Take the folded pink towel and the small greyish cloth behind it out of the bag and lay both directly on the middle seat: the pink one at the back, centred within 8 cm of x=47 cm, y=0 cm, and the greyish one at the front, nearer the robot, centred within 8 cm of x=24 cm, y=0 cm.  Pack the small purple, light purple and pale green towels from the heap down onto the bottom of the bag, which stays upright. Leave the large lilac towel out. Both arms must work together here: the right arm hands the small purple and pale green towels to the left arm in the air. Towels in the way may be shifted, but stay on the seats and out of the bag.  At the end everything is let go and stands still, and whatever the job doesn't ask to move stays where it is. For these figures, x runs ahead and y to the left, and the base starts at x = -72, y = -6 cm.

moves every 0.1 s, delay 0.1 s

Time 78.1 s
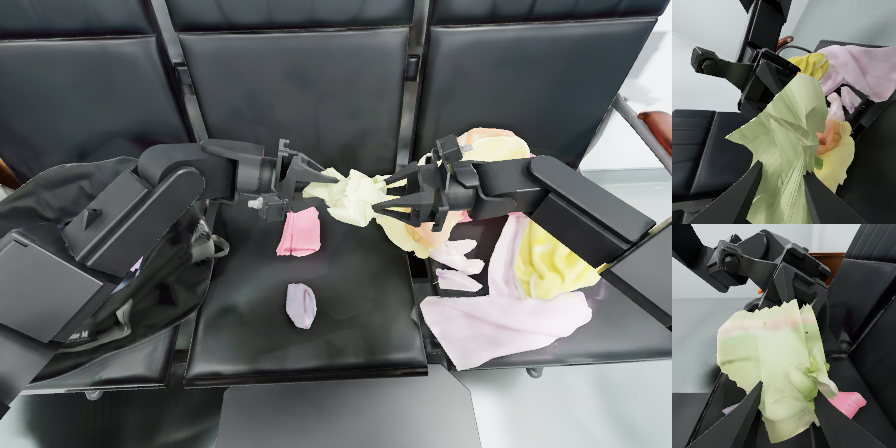C560 R515595317401512499499501600032e615575268 L504591319597525500478584451023e403580266

R500502500 L498502500500500500477
R500503500 L498502500
R500503499 L499502500
R500502499
R500502499
R500503500 L500502499
R500503500
hold
hold
hold
hold
hold
L500502500
L500502500
L499502500
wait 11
R500501500500500500540
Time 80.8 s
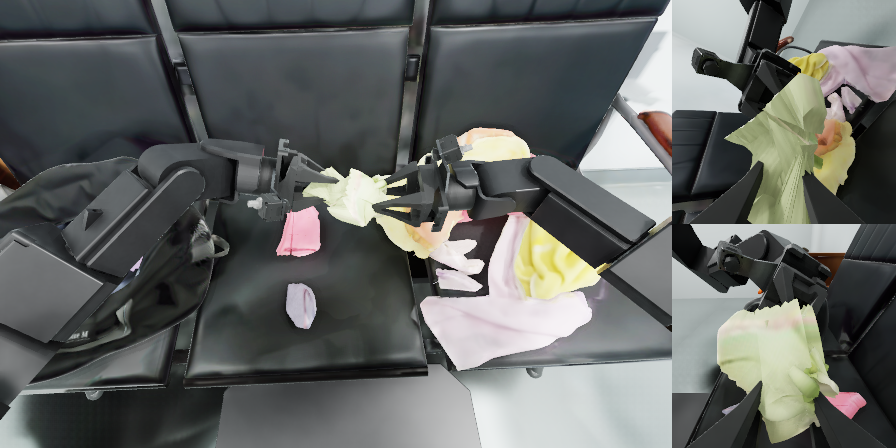C560 R515595317401511499499501600032e615575268 L504591319597525500478584451022e404580266

R500501500500500500540
R500502500500500500535
R500501498500500500515 L500500502
R500500498 L500499503
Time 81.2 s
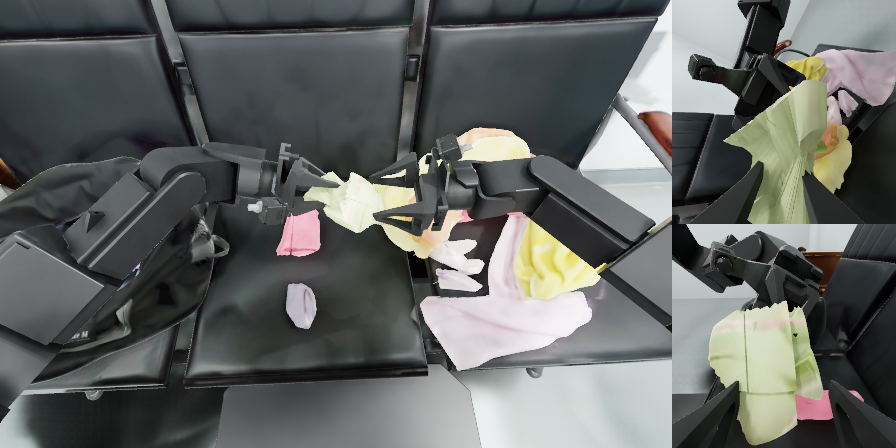C560 R515595318401512500500501600069e615575268 L504592318597525498478584450022e404580266

L500499503
L500499503
L500499502
R511499498 L486496501
R522498499 L473492501
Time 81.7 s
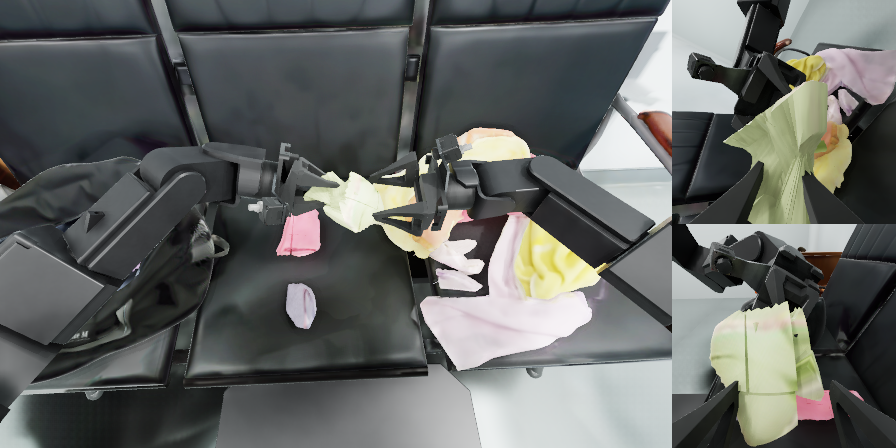C560 R515595318401511500500501600069e615575267 L504592318597525498478584450022e402579265

R543497501 L443488504500498503490
R562499507500503498500 L425485501499498505490
R558501510500504497500 L423489499497497509490
R544504511500505497500 L429493498495497512490
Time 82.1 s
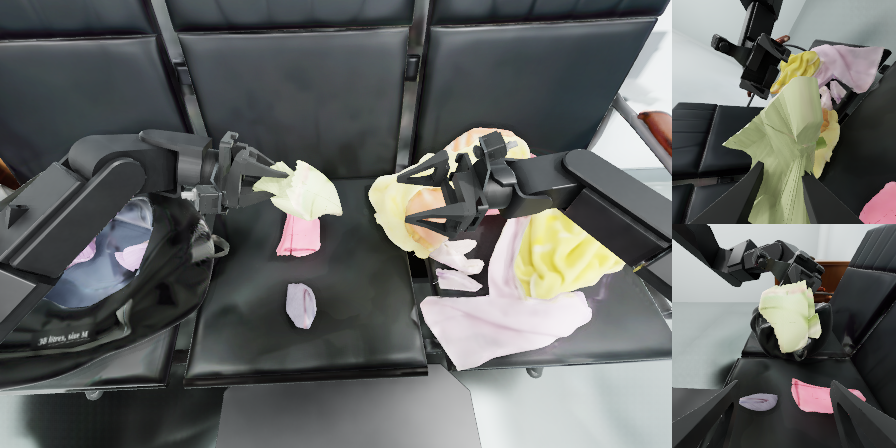C560 R528591315400508495495500600070e621570264 L482587319596529501475582448021e390569259

R523504508500504498500 L434495496494498514490
R514504508500504498500 L430493499494497516490
R510505506500503498500 L425495501493496518490
R509505506499503498500 L423499502492496519490
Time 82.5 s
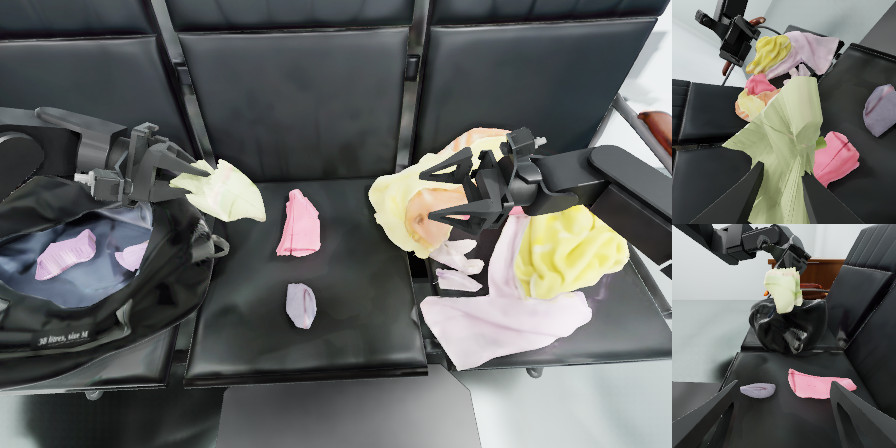C560 R534591316400509497497500600070e625567262 L459585317590544500464572441021e378555252

R509505506499503498500 L424502500491495518490
R509504506500503499500 L424501500491495518490
R508504505 L424501499490495518490
R505503503 L425500500491494517490
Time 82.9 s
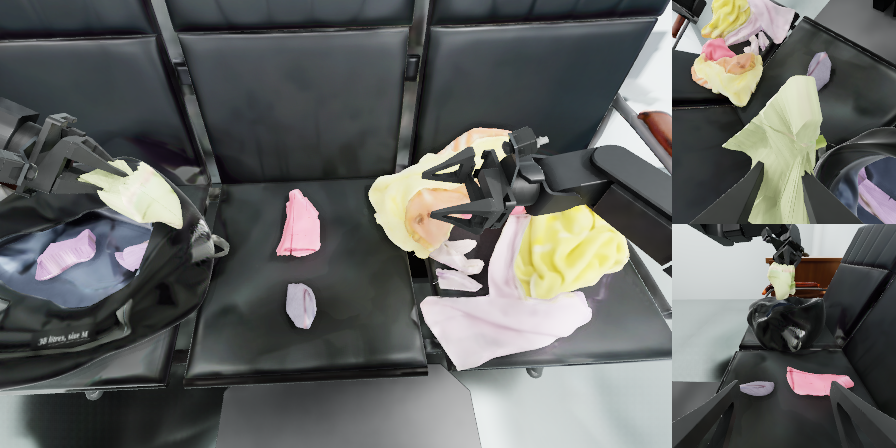C560 R535591317401510498498500600070e625567262 L426585316573568496448551432021e371537248

R502503501 L429507498492494515490
R501503500 L432512496492494513490
R501502500 L438522495492494511490e499484503
R501503500 L442527496494494510490e501489507
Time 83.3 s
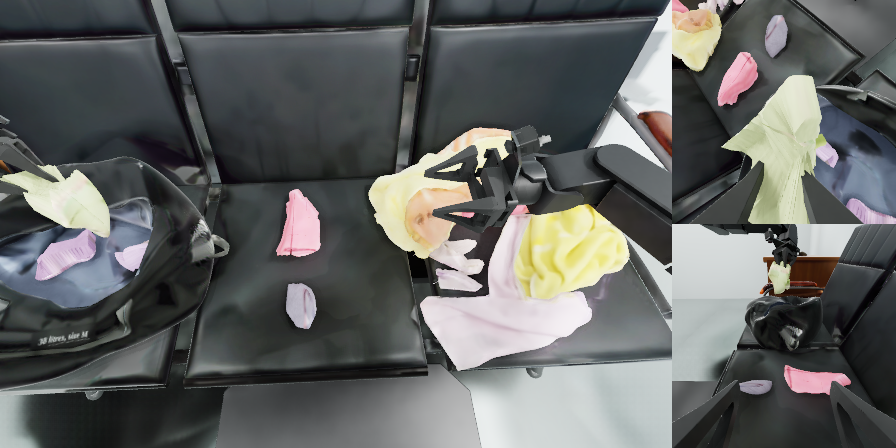C560 R536591318401510499499500600070e625567262 L400588316557582492442533425021e370528247

R501503500 L445539492494495509490
R500502499 L449548490495495506490
L459562488495496503490
R500502499 L468575486494497501490
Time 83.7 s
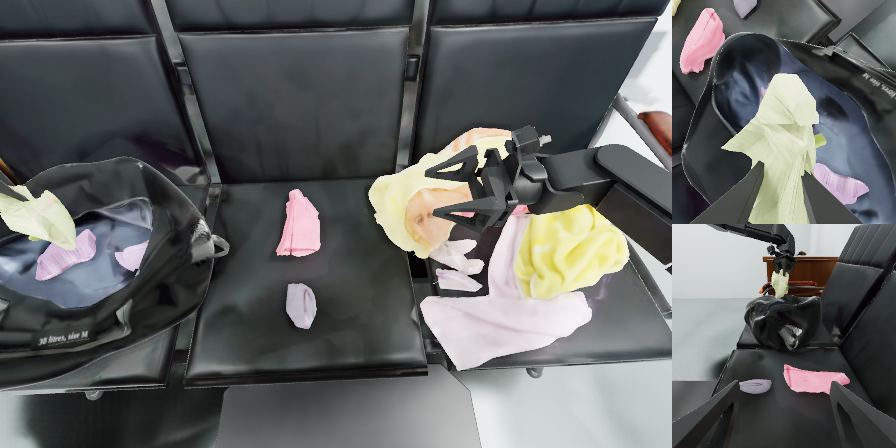C560 R536592318401511499499500600070e625567262 L381598315549587493442526423021e370527249

L478577487495498499490
L478574488496497500490e520537532
L485558487496496500490e518529527
L490544487494497503490
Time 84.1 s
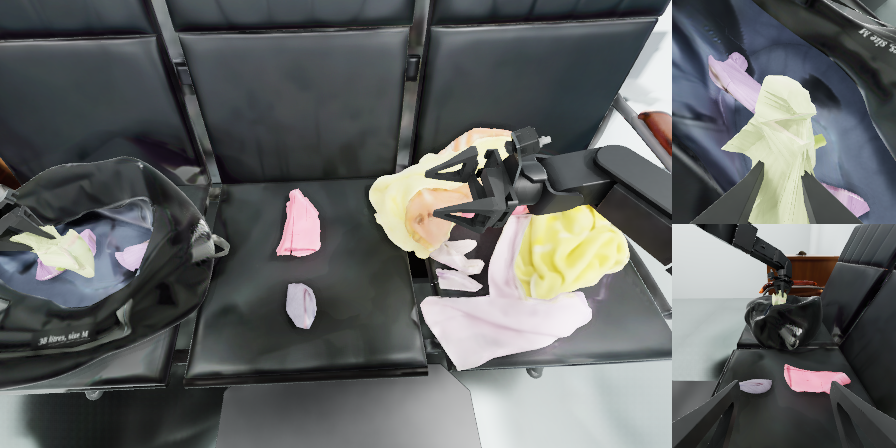C560 R537592318401511499499500600070e625567262 L371628312549587491443525422021e376540258

L502531493
L511532493
L517531492497500498490
L517529493
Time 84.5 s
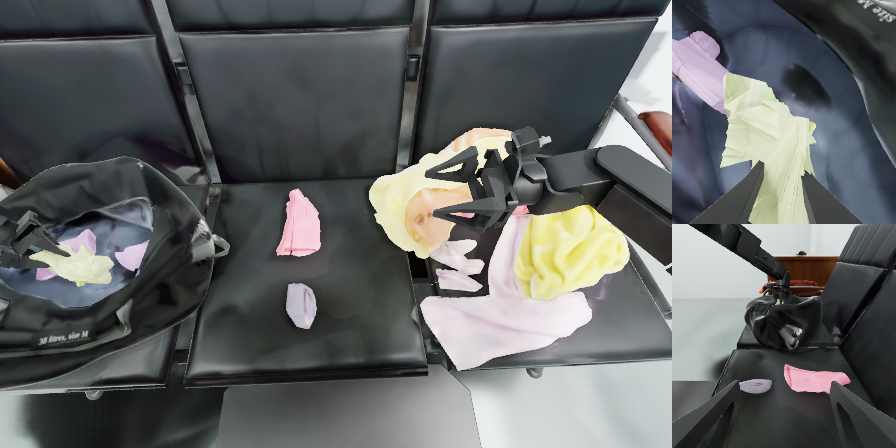C560 R537592318401511499499500600070e625567262 L370639310547588490444522420021e379546263

L511520494
L511515493497501499490
L511513493497501499490
L509511494498501499490
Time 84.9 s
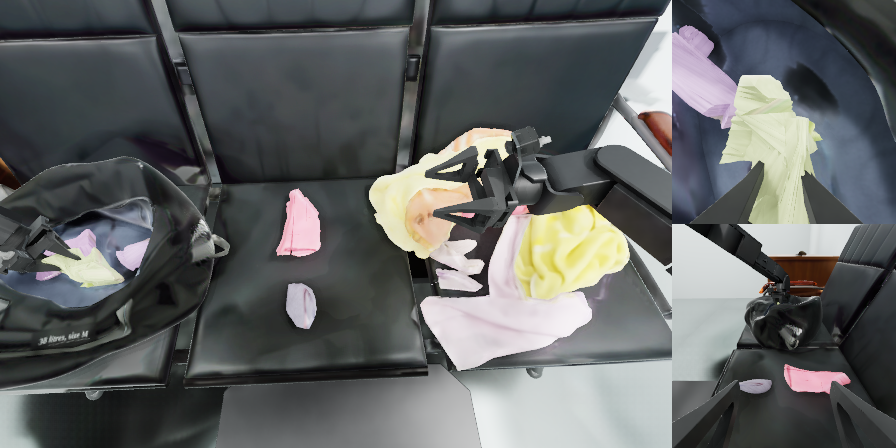C560 R537592318401511499499500600070e625567262 L371642310547588492444523420021e381548264

L509510493498502498490
L509510493498502498490
L508510493497501499490
L507510494497501499490
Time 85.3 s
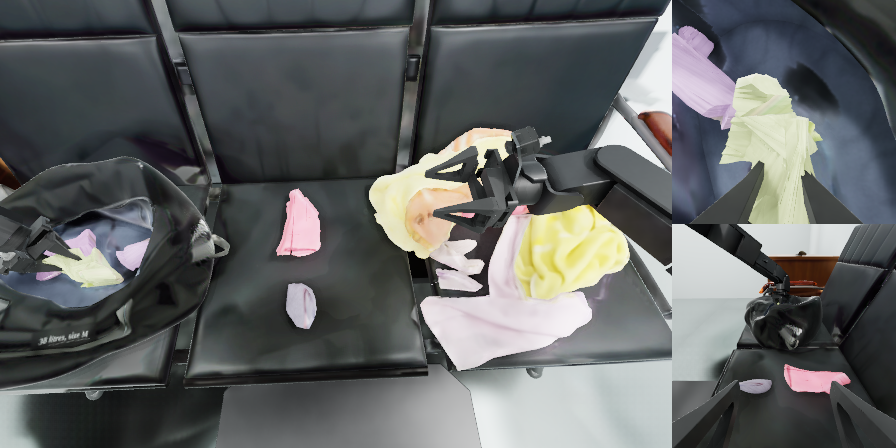C560 R537592318401511499499500600070e625567262 L371642310548588492444523420021e381549264

L507509494
L508510494
L508510494
L507509494
L507509494498501499540
L507510494498501499540
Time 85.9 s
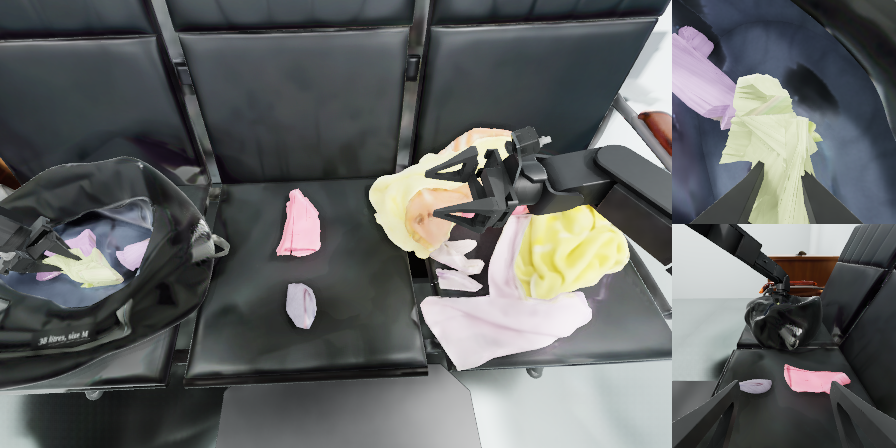C560 R537592318401511499499500600070e625567262 L372642310548588492444523420024e381549264

L507509494498501499540
L505504500499501499524
L501500502500500500510
L499500502
